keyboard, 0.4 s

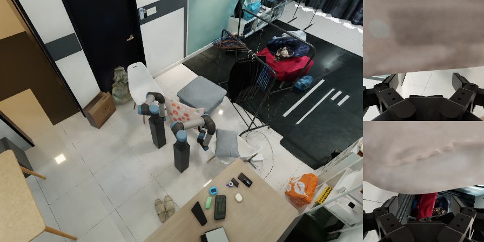R 353 2385 1752, 32 17 93, -16 -96 23, 82. L -249 2489 2149, 65 29 70, 6 90 -43, 85. Camera 2728, 0 80 60, 100 0 0

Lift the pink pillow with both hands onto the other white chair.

R> d1 f1 w2 L> d3 f2 w3 e1 x1
